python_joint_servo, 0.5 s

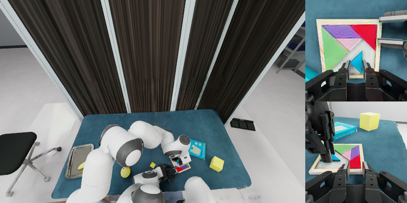R joints -67 -44 137 -154 -18 131 108, 241 -182 25, 30 -88 -37, -95 -32 0, 26. L joints -23 35 -30 -122 34 148 38, 324 -212 26, 0 0 -100, -34 94 0, 23. Camera -47 -15 1090, 69 -1 -72, -2 -100 -1
right.servo_j([-1.167, -0.765, 2.383, -2.680, -0.312, 2.292, 1.889])
right.gripper.move(0.026)
left.servo_j([-0.396, 0.608, -0.529, -2.122, 0.586, 2.586, 0.657])
left.gripper.move(0.023)

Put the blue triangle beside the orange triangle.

right.servo_j([-1.205, -0.805, 2.437, -2.642, -0.285, 2.350, 1.896])
left.servo_j([-0.357, 0.542, -0.524, -2.118, 0.468, 2.541, 0.459])
left.gripper.move(0.007)
